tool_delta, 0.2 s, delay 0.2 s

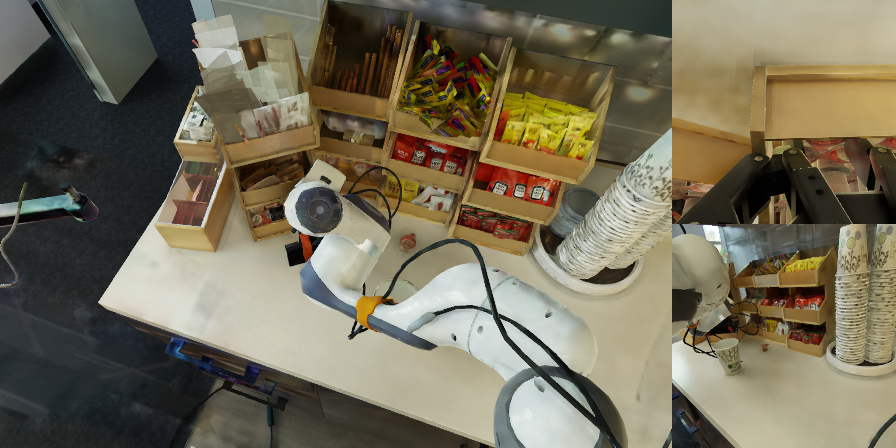R -91 802 530, -18 81 56, -95 0 -30, 36. Camera 841, -1 86 52, 100 1 0

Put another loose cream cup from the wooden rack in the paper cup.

R504510500500500500494
